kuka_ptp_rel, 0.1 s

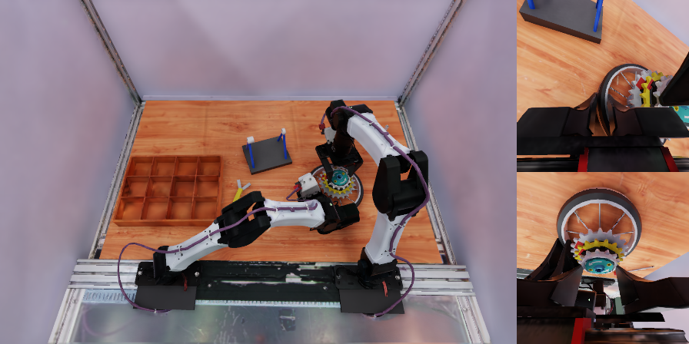R joints 14 108 90 -73 1 -3, 306 -235 104, -2 -2 -100, 29 -96 1, 69. L joints -74 146 116 -53 -67 -103, 274 -145 27, 90 21 -39, 35 -88 32, 23. Camera -181 8 936, 51 3 -86, 2 -100 -2

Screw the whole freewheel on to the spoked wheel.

R: PTP_REL {A1 -0.70, A2 -0.18, A3 -0.33, A4 0.02, A5 0.05, A6 7.18}
R: GRIP(28.3)
L: GRIP(17.9)
